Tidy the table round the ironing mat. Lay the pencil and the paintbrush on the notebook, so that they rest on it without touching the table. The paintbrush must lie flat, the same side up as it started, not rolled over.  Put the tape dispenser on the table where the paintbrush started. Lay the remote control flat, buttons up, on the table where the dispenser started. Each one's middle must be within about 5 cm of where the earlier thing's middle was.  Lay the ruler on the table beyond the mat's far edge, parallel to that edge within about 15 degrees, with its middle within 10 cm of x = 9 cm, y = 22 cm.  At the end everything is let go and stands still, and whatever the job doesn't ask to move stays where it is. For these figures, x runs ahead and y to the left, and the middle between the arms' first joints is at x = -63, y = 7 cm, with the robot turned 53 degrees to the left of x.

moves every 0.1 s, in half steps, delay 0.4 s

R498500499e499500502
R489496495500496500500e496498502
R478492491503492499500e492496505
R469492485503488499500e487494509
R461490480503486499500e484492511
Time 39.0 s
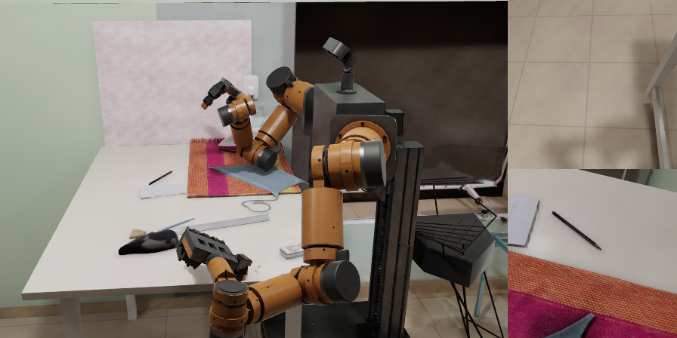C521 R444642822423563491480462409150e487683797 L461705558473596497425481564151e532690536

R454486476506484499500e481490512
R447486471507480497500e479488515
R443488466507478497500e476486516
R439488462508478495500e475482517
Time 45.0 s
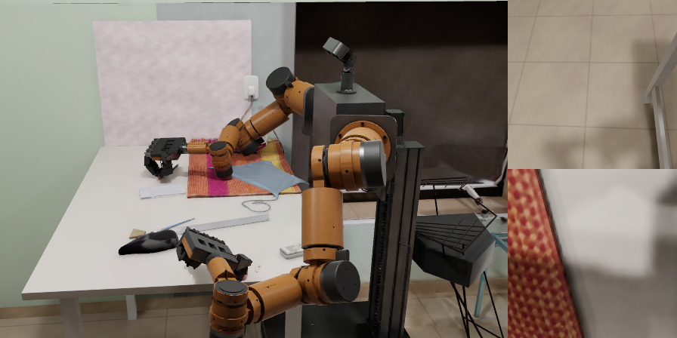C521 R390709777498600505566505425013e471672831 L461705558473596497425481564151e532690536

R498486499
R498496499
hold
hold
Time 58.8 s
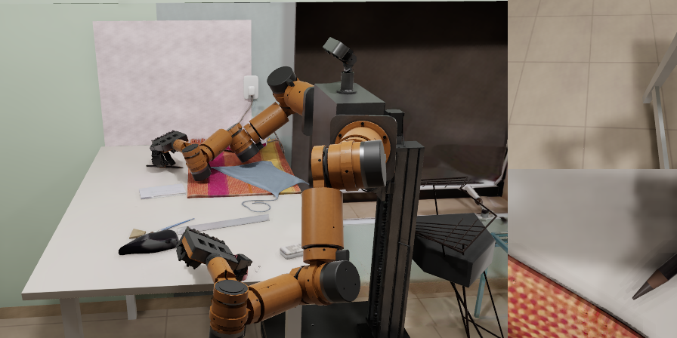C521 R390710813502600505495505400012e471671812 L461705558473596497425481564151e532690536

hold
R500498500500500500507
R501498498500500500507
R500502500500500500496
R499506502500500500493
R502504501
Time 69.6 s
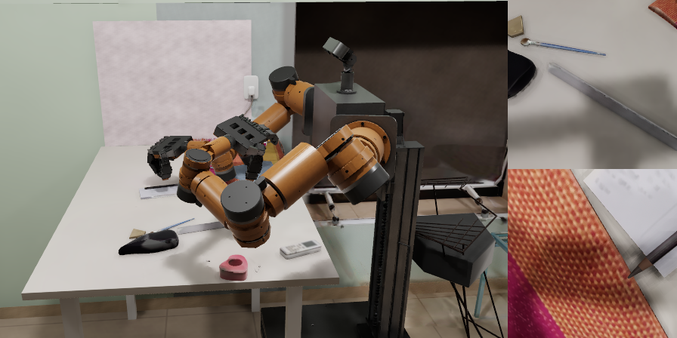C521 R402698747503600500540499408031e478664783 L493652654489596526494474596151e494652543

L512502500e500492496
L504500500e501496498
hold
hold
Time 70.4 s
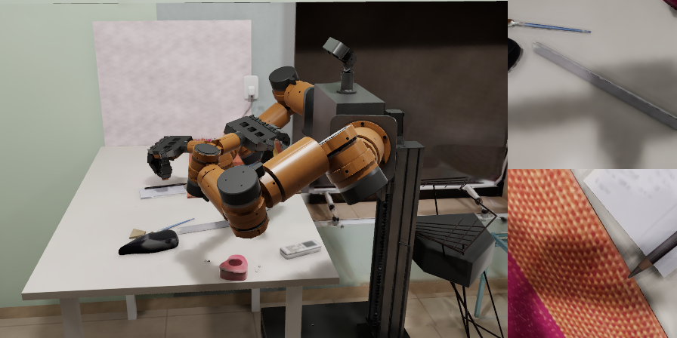C521 R402698747503600500540499408031e478664783 L501653655494598519497480598151e492645542

L435536513485488498460
L413558518481484497460e487518551
L414576519482484495478e490532553
L422590519484486495480
L435600516486488496500
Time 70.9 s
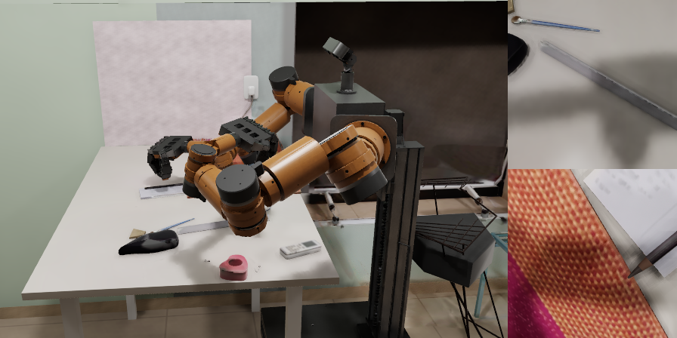C521 R402698747503600500540499408031e478664783 L495656656495599514492485599092e491645544

L444606514489488495500
L458612511490490496500
L469614509490494496500
L485594505495498497500
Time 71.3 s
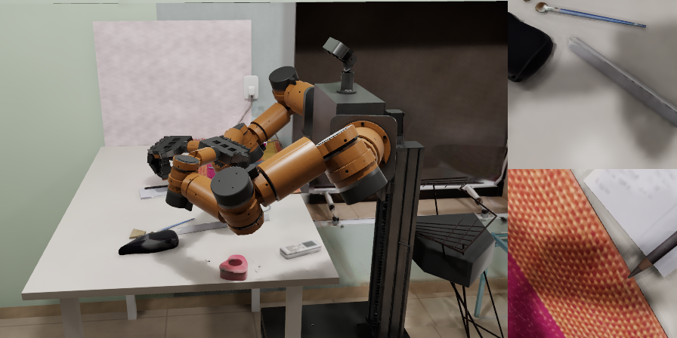C521 R402698747503600500540499408031e478664783 L477673660497600501481499598051e490649554

L498572503
L500552500
L503536499
L501524503501500498487
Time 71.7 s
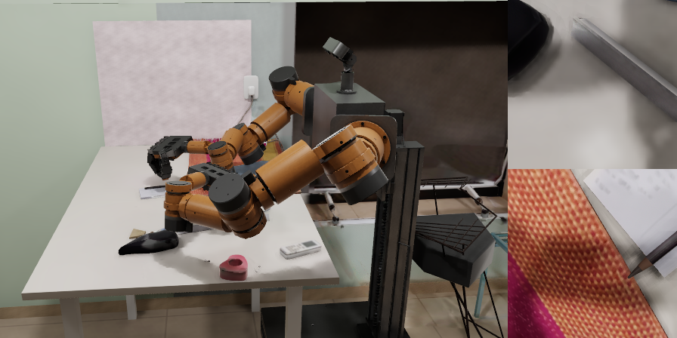C521 R402698747503600500540499408031e478664783 L468696662499600494475506597051e491656562

L498516506501500498487
L499510509500500500493
L498508506500500500493
L500506504500500500493
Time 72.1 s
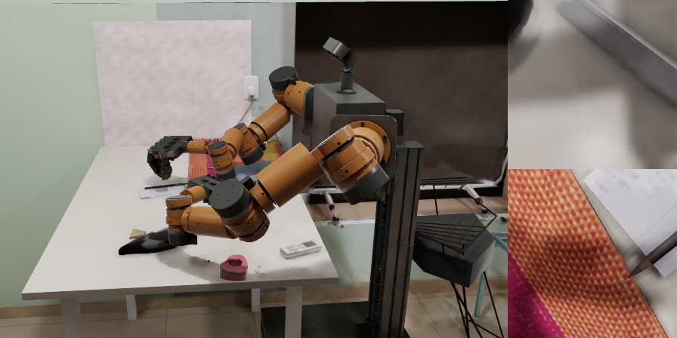C521 R402698747503600500540499408031e478664783 L468707662499600494475506597044e492660565

L501504503500500500495
L499502502
hold
hold
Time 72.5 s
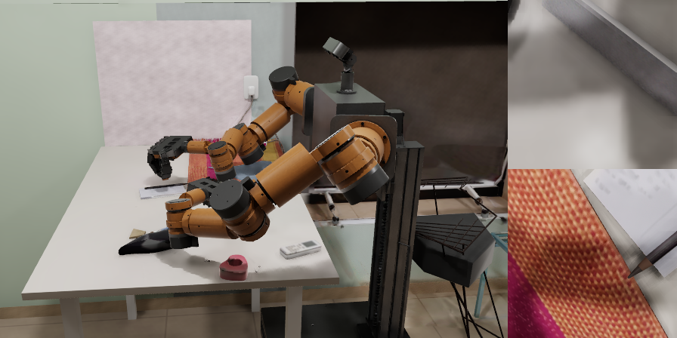C521 R402698747503600500540499408031e478664783 L468709664500600494475506597027e493661567

hold
hold
L500502500500496500500
L500502500500494500500
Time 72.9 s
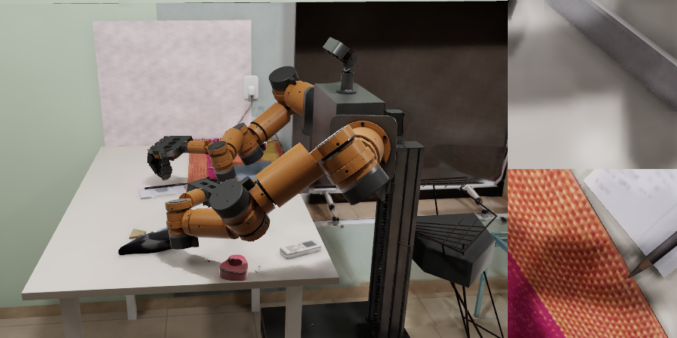C521 R402698747503600500540499408031e478664783 L467709664500600494475506597023e493661568

L499502497500490500500
L499502497498486499500
L500502493498484499500
L500502493499482502500
L500502493499480502500
L501502491500478500500
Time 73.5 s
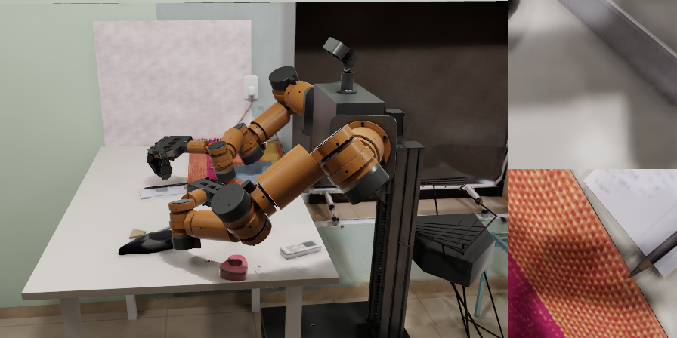C521 R402698747503600500540499408031e478664783 L467709664500600494469506595023e494663564

L502502489500478500500
L502502489500480500500
L500502488500480500500
L501504487500478500500
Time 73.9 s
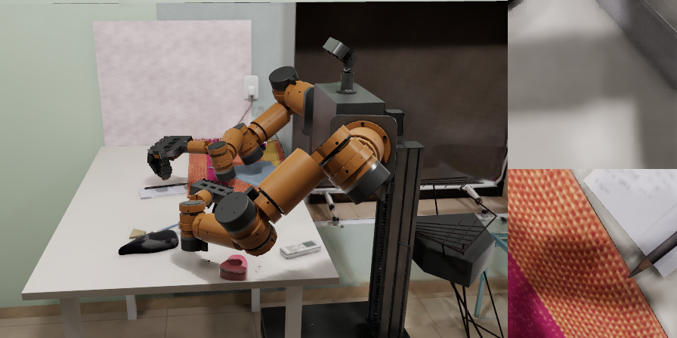C521 R402698747503600500540499408031e478664783 L467709663501600494455506589023e498665554

L501502487500478500500
L501502487500478500500
L501502487500478500500
L503504488500480500500
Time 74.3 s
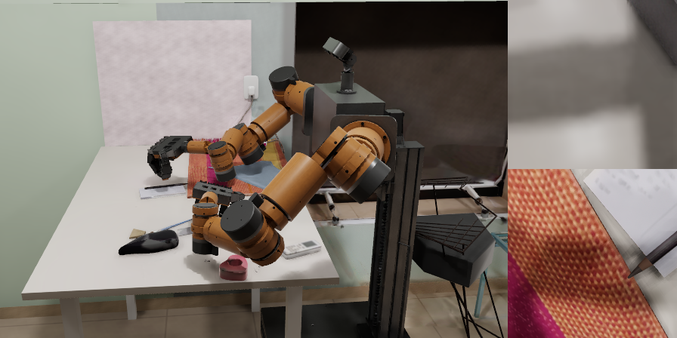C521 R402698747503600500540499408031e478664783 L467709661502600494441506581023e502667545

L503504488500480500500
L503502488498480499500
L502502489497482501500
L501502491499482502500
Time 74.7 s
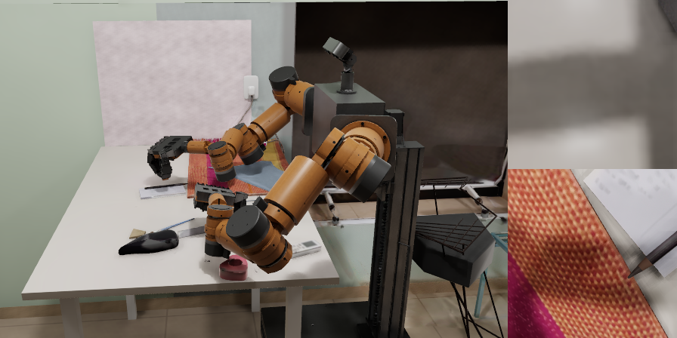C521 R402698747503600500540499408031e478664783 L467709659503600495428506570023e507667538

L502502494500482500500
L502502494500484500500
L502500494499486502500
L502500494499486502500
